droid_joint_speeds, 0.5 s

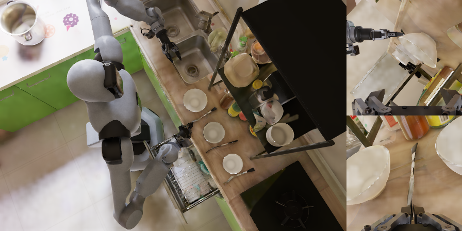R joints -68 34 -2 126 75 -24 13, 380 -64 429, 57 59 -57, 41 -81 -42, 5. L joints 18 10 56 -99 82 1 -67, 335 285 568, 37 -91 -21, 63 41 -66, 86. Camera 222 -351 1873, 3 23 -97, 99 -14 0

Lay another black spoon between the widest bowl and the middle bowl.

[0.00, 0.00, 0.00, 0.00, 0.01, 0.00, 0.00, 0.73, 0.00, 0.00, 0.00, 0.00, 0.00, 0.00, 0.00, 0.04]
